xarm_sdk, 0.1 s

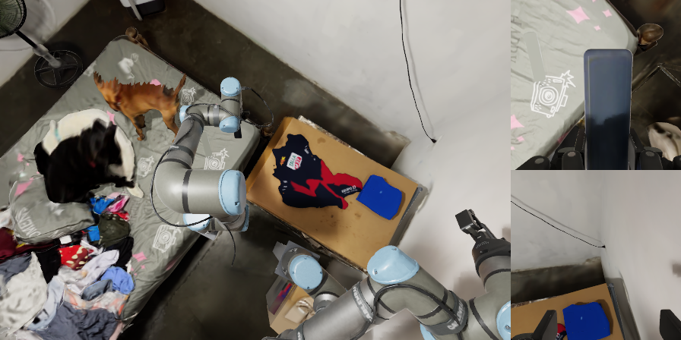R 310 -479 1013, 66 -24 -71, -34 -94 1, 88. L 475 318 478, 1 0 -100, 56 -83 0, 36. Camera 65 10 1635, 20 10 -98, 44 -90 0
right.set_servo_cartesian([309.7, -479.0, 1012.7, 179.5, -44.7, -19.5])
right.set_gripper_position(850)
left.set_servo_cartesian([475.3, 317.6, 478.4, 179.9, -0.4, 34.0])
left.set_gripper_position(351)

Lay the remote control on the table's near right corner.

right.set_servo_cartesian([309.7, -479.0, 1012.6, 179.6, -44.7, -19.6])
left.set_servo_cartesian([455.3, 254.1, 503.6, 180.1, -0.1, 22.0])
left.set_gripper_position(1)
